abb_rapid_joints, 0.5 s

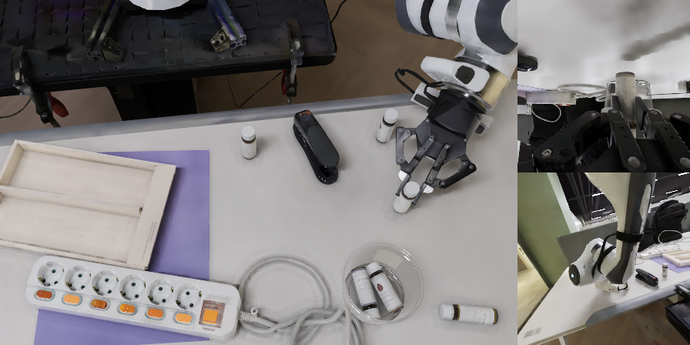R joints 77 53 -22 -105 -53 124 146, 465 351 59, 66 -58 -48, 66 75 0, 23. Camera 763 73 788, -45 6 -89, 14 99 0
MoveAbsJ [77.1,53.1,-21.5,-104.9,-53.5,123.6,146.2], vmax, fine, tool0;
g_MoveTo 23.0;

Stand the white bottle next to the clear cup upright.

MoveAbsJ [77.6,55.1,-21.5,-101.9,-53.6,123.0,145.7], vmax, fine, tool0;
g_MoveTo 0.0;
